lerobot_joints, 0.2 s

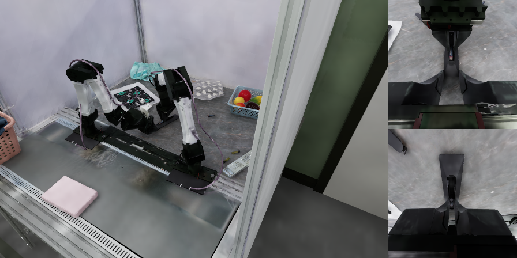R joints 50 119 89 -56 8 70, 251 0 32, 15 -5 -99, -35 -93 -1, 9. L joints -80 96 23 34 -53 -32, 177 28 20, 87 -32 -38, -35 -94 -1, 44. Camera -712 -644 902, 70 33 -64, 43 -90 0
{"right_j1.pos": 50.2, "right_j2.pos": 118.9, "right_j3.pos": 89.2, "right_j4.pos": -56.3, "right_j5.pos": 8.1, "right_j6.pos": 70.0, "right_grip.pos": 10, "left_j1.pos": -80.1, "left_j2.pos": 96.2, "left_j3.pos": 22.7, "left_j4.pos": 34.3, "left_j5.pos": -52.9, "left_j6.pos": -32.2, "left_grip.pos": 49}

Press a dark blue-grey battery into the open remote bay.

{"right_j1.pos": 50.3, "right_j2.pos": 118.9, "right_j3.pos": 89.2, "right_j4.pos": -56.3, "right_j5.pos": 8.1, "right_j6.pos": 70.0, "right_grip.pos": 0, "left_j1.pos": -80.1, "left_j2.pos": 96.2, "left_j3.pos": 22.7, "left_j4.pos": 34.3, "left_j5.pos": -52.9, "left_j6.pos": -32.2, "left_grip.pos": 0}
